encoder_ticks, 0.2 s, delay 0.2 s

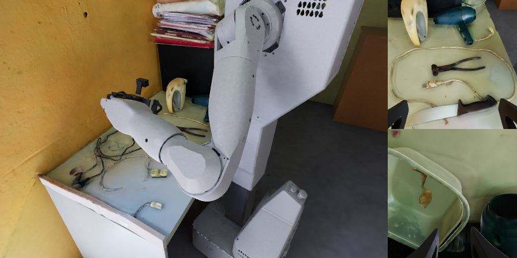R joints -30 -83 72 127 64 35 57, 317 -354 121, 10 -12 -99, -11 99 -13, 31. L joints -37 49 25 -121 26 10 74, 332 302 281, 15 -87 -47, -98 -17 1, 89. Camera -353 864 770, 52 -64 -57, -78 -63 0
1704,1102,2870,3497,2776,2450,2698,31,1627,2608,2338,669,2347,2165,2892,89

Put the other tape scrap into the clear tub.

1735,1217,2941,3594,3003,2597,2677,31,1627,2608,2338,669,2347,2165,2892,89
